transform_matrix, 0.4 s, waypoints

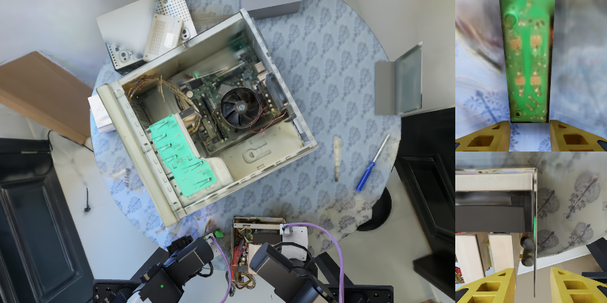R 153 -114 120, 2 1 -100, -1 -100 -1, 22. L 142 128 13, 7 -12 -99, -89 -46 0, 25. Camera 397 -10 857, 1 5 -100, 0 -100 -5
right matrix: 1.000 -0.014 0.016 0.153 -0.014 -1.000 0.013 -0.114 0.016 -0.013 -1.000 0.120; gripper: 0.022
left matrix: 0.456 -0.887 0.069 0.142 -0.878 -0.461 -0.125 0.128 0.143 -0.003 -0.990 0.013; gripper: 0.025

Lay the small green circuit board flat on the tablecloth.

right matrix: 1.000 -0.013 0.002 0.150 -0.013 -1.000 -0.001 -0.117 0.002 0.001 -1.000 0.120
left matrix: 0.455 -0.888 0.059 0.140 -0.882 -0.459 -0.108 0.134 0.123 -0.003 -0.992 0.014; gripper: 0.015
